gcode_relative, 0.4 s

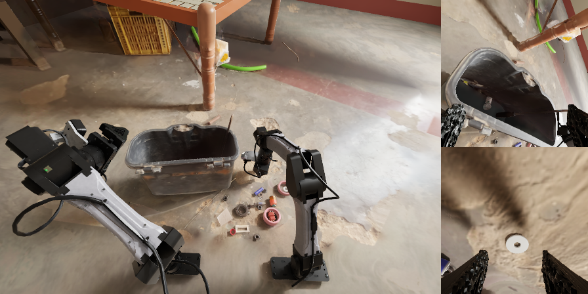R 407 -126 31, -1 -1 -100, 95 -31 -1, 51. L 236 361 427, 87 -9 -49, 34 -62 71, 94. Camera -101 56 850, 62 2 -78, 4 -100 1

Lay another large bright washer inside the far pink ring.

T1 G91 G1 X-0.2 Y-0.3 Z0.3 A0.0 B0.0 C0.0 S50.8
